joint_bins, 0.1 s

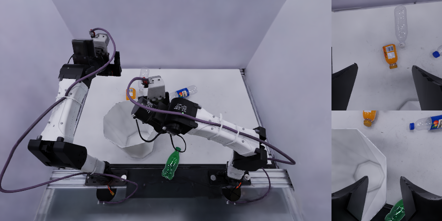R joints 74 103 121 -70 43 46, 204 58 329, 78 24 -58, 25 -97 -5, 55. L joints -5 88 99 -43 2 1, 427 268 341, 85 -10 -53, -11 -99 0, 93. Camera -111 10 854, 51 0 -86, 0 -100 0

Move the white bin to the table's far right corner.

128 127 125 130 127 129 150 128 128 128 128 128 128 253
